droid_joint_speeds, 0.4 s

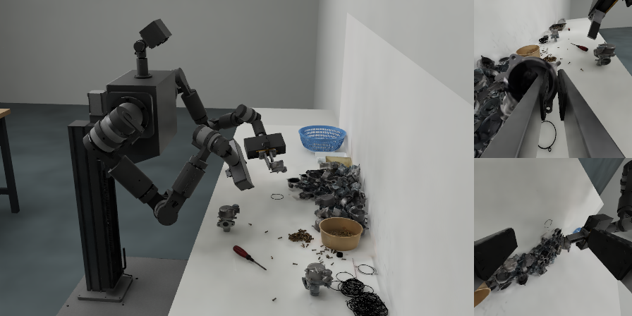R joints 131 -96 69 105 49 -99 37, 386 -104 177, 20 77 -61, -35 63 69, 86. L joints -111 -76 129 -105 -60 51 41, 467 71 151, 27 -89 -36, -96 -25 -11, 9. Camera 527 -1775 853, -10 93 -34, 99 10 0

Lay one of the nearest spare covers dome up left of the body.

[-0.13, -0.07, 0.12, -0.09, 0.02, 0.29, 0.04, 0.00, 0.07, -0.04, -0.19, 0.17, -0.65, -0.05, 0.86, 1.00]
